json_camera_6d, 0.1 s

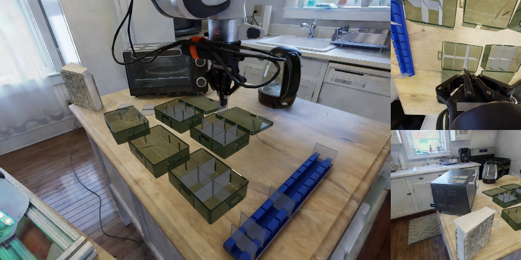R 82 -85 598, 5 82 57, -73 -36 58, 2. Camera 384, -4 -84 -54
{"arm": {"position": [0.082, -0.085, 0.598], "rotation": [-0.681, 0.442, -0.584, -0.730, -0.356, 0.583], "gripper": 0.002}}

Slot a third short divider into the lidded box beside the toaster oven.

{"arm": {"position": [0.058, -0.102, 0.618], "rotation": [-0.476, 0.535, -0.698, -0.878, -0.244, 0.411], "gripper": 0.000}}
